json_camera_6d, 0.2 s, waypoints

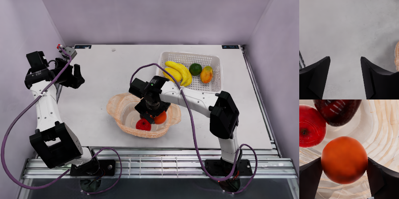R 38 74 909, 0 34 94, 70 -67 24, 74. L -325 -98 882, 35 -32 88, 91 34 -24, 59. Camera 933, -2 -52 -85
{"right": {"position": [0.038, 0.074, 0.909], "rotation": [-0.715, -0.659, 0.234, 0.699, -0.673, 0.243], "gripper": 0.074}, "left": {"position": [-0.325, -0.098, 0.882], "rotation": [0.227, -0.882, -0.413, 0.909, 0.344, -0.236], "gripper": 0.059}}

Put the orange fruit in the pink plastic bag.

{"right": {"position": [0.035, 0.080, 0.925], "rotation": [-0.708, -0.673, 0.213, 0.706, -0.670, 0.228], "gripper": 0.048}, "left": {"position": [-0.325, -0.098, 0.881], "rotation": [0.228, -0.881, -0.415, 0.909, 0.345, -0.234], "gripper": 0.059}}
